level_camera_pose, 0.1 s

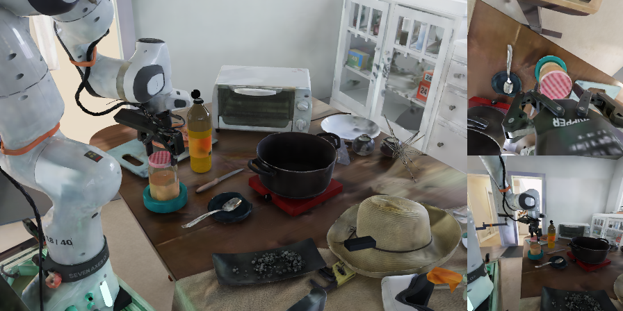R -202 623 1044, -1 100 2, -83 -1 55, 89. Camera 763, 0 50 86, 100 0 0
R449656511499600502417499555089

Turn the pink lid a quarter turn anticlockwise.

R450655511499600500417499555089
